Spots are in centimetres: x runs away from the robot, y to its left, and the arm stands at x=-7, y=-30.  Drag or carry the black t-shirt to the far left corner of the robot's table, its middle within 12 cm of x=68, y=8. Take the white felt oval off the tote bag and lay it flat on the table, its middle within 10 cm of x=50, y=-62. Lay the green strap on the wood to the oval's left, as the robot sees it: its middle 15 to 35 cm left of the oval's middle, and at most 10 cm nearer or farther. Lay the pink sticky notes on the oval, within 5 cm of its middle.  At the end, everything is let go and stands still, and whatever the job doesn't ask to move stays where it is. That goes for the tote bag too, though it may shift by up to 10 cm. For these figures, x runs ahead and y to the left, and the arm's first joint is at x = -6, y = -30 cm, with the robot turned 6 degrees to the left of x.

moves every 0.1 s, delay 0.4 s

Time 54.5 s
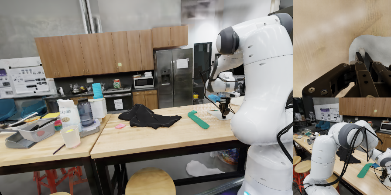C514 R639610466500600498515502599009e599480376

R502501501
R501501501
R500501502
R500501502
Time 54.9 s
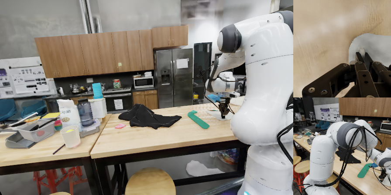C514 R639609466500600500515500599009e600479375

R500501502
R501501502
R501501502
R501501502
R501500502500500500540
R501500502500500500540
R501499502500500500540
R501498502500500500540
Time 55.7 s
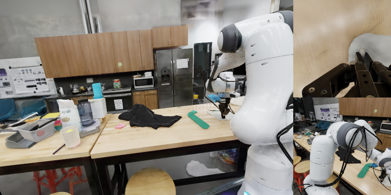C514 R639609466500600500515500599009e600479374

R498484500500500500540
R496470498500500500540
R491457495500501501540
R487449491499501501530
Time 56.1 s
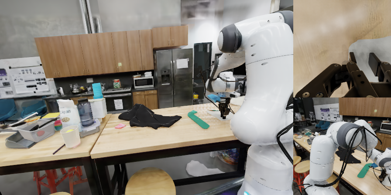C514 R639609466500600500515500599039e600479374

R477450488498502502521
R468455487498502502511
R458468487498502501500
R452480487497502501500
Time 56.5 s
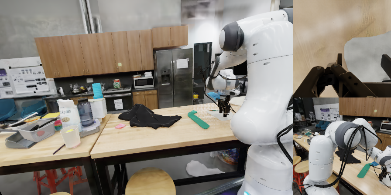C514 R637600467499600502515498599081e600477369

R448491486497502501500
R448497485497503501500
R450499484497503500500
R451498485498503500500
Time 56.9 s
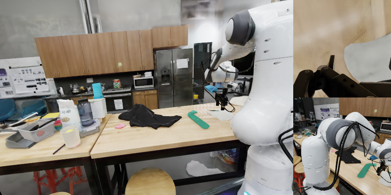C514 R628590468497600503516497599088e600474362

R452497486
R452496487
R452496487499502500500
R453497488
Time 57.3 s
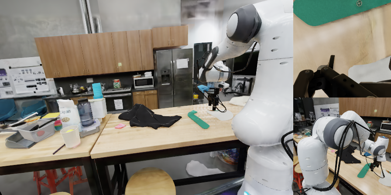C514 R613590467495600502518499598088e598473359

R453497488499503500500
R453498489
R453498490500503501500
R453498490
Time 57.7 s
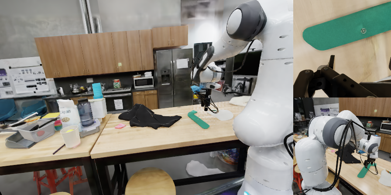C514 R598589466494600502518499598088e596472357

R453498491500503501500
R452498491500503501500
R451498492501503502500
R450498493501503502500
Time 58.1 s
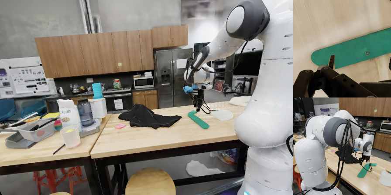C514 R583589465494600502520500598088e594472356

R451498494501504502500
R451498495500504502500
R451499496500504502500
R451499498500503501500
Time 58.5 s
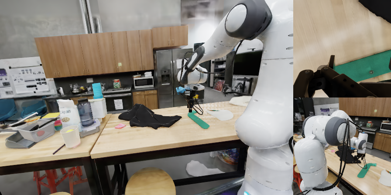C514 R569589464493600502520499598088e592472356

R450500500500503501500
R449501502500503501500
R449502502500504501500
R449502503499504501500
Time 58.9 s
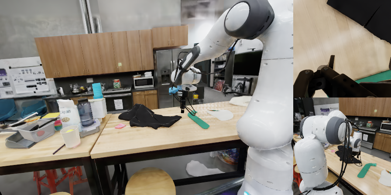C514 R552588462491600503522499598088e589472356

R449502503499504502500
R449501503499504502500
R449501503499503501500
R449501502500503501500
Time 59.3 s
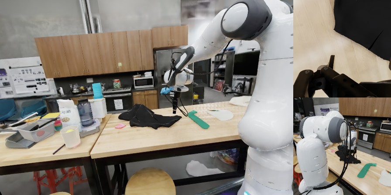C514 R540588461491599504523499597088e586473358

R448501502500503501500
R448502502500503501500
R449502503500504501500
R449502504500504501500
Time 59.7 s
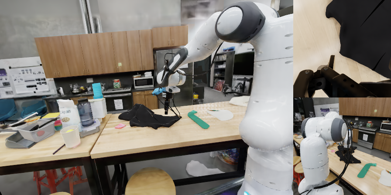C514 R525587461489599504525499597088e583475361

R449502504500503500500
R449502505500503500500
R449503505
R450504506500503499500
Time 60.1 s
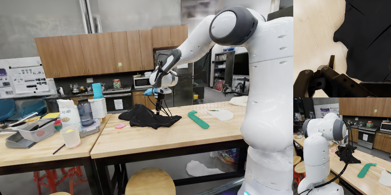C514 R510587460487599504526499596088e578477365

R450505506500503499500
R451505507500503499500
R451505507500503498500
R451506508500503498500
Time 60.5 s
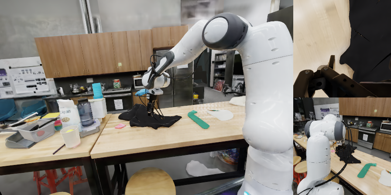C514 R495587460484599505528500596088e572480369

R451506508500502498500
R451507508499502497500
R452507508499502497500
R452508509499503497500
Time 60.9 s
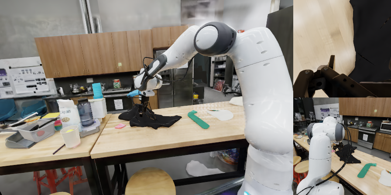C514 R480588461482598506530500596088e566484374

R451509510500503497500
R451509511500503497500e460537511
R453509511500502497500e460539509
R458508510500502497500
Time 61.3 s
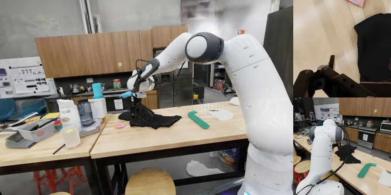C514 R466590463481598506531501595088e558491378

R462507508500502498500
R474504506500502498500
R479503506500502498500
R483502505499503498500
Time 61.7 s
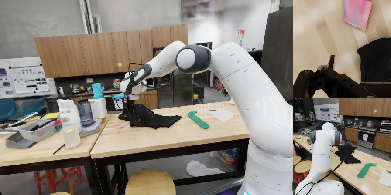C514 R453593465481598506531500595088e550499381

R484501503499503498500e478521497
R485501502499502497500e478520495
R485501500500501497500
R484501498
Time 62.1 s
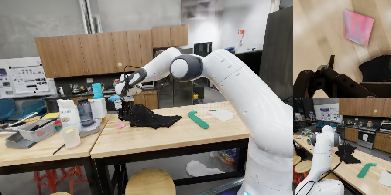C514 R446594467480598507532500595088e545506383

R485501499
R487501500
R491500500
R494499499
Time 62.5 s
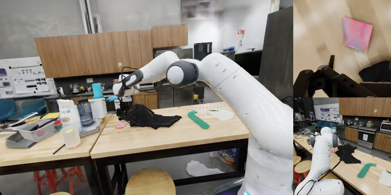C514 R442595468480598507534500594088e541510383

R496499498e489508494
R497498497e490506493
R497498497
R497498496
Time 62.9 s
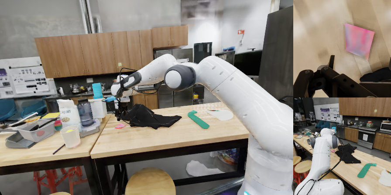C514 R440596469480598507533500594088e539513383

R498498497
hold
hold
R501501501
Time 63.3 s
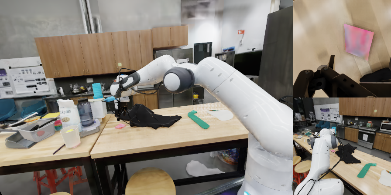C514 R439595468482598507534500594088e538514382

R501501501
hold
hold
hold
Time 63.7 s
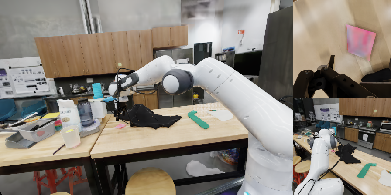C514 R439595468483598507534500594088e537515382

hold
R496510502500503501500
R492521504500506501500
R489531507500508501500
R488535509501509501500
R488529510502508501500
R489524510502506501500e487524498
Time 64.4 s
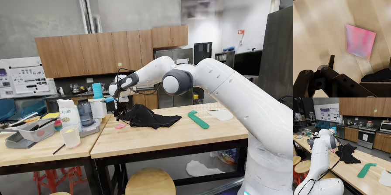C514 R439597468483598506535500594088e536517382

R490518509503505502500e488520496
R491514508503503502500
R492509506503501501500
R494508507503501502500
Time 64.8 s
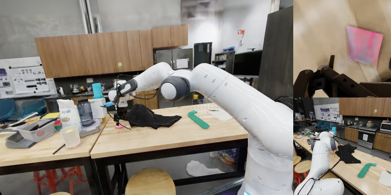C514 R437607468484599505540502592088e534522383

R497508508503501502500
R498509508503501502500
R498510507503501502500e494507496
R498511507502501502500e493508495
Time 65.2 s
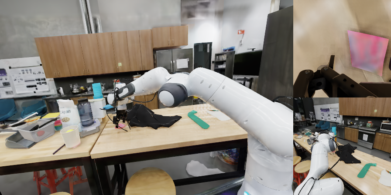C514 R436610468484599506541501591088e532526382

R498510507503501501500
R498507506503501501500
R499504507503501501500
R499501508503501501500
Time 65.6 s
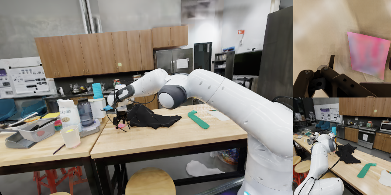C514 R436613469484598506542502591088e531528382

R500500509503501501500
R500501509502501501500
R499502507
R499502504
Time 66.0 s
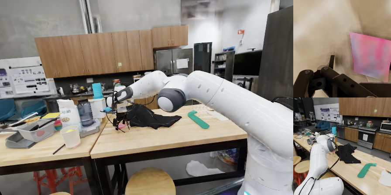C514 R435614468484599506541501591088e530529381

R499501503
hold
hold
hold
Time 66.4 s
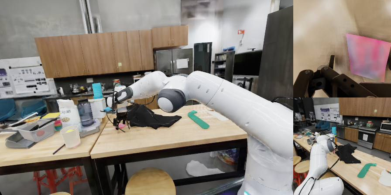C514 R435614470484598508542500591088e529529381

hold
R501500500500501501460
R501501499500501500460
R501501499500501500460
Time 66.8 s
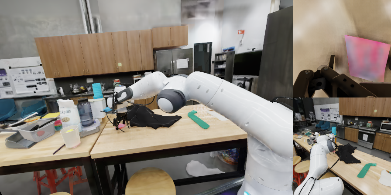C514 R435614470483598508542499591088e529530381

R501502498500500500460
R503504497499500499460
R504505497499500499460
R504505497499500499460
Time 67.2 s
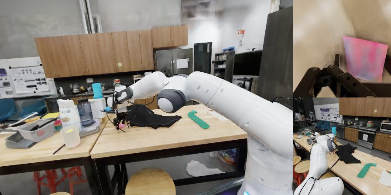C514 R434613471482598509542499591064e530530381

R504505497499500499460
R504505497
R504505497
R504505497
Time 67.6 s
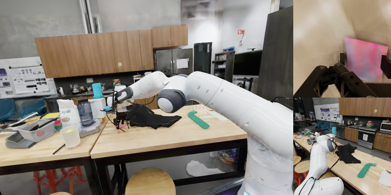C514 R434613471482598509542499591060e530529381

R504505497
R504505497
R504505497
R504505497
R504505497
R504505497
R504505497
R504505497
R504505497
R504505497
R504505497
R504505497
R504505497
R504505497
R505491497
R506476496
R509462495
R512448493
R520441491
R528441488
R539451485e514441471
R548461483499499497490e516439468
R553472480498498498490
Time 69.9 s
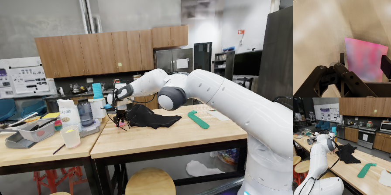C514 R435605471481598509543500590060e531524380

R554479479
R553482480
R553483480499498502490
R552483481499498502490
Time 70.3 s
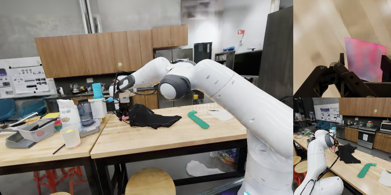C514 R448595470485598510544498590060e535511375

R552482481500498502490
R552482483500497502490
R552483484500497502490
R552484487500497501490
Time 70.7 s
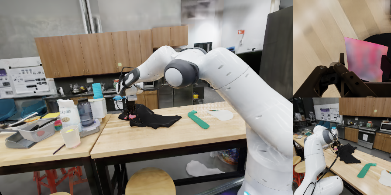C514 R463594468485598509545499589060e541499370

R551484489501497501490
R550485491501496501490
R549486492501496501490
R549486493501496501490
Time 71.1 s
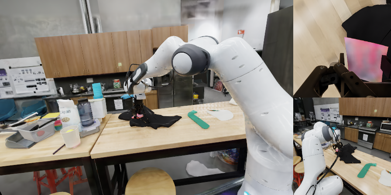C514 R478593467484598508545500589060e549491367

R548487495501497502490
R548487498501497502490
R548488500501497502490
R548488501501497502490
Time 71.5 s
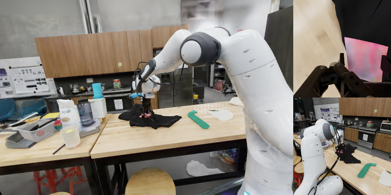C514 R493593467485599508545500589060e556485365

R548489503502497502490
R548489503502497502490
R547489503502496502490
R547489503501496502490
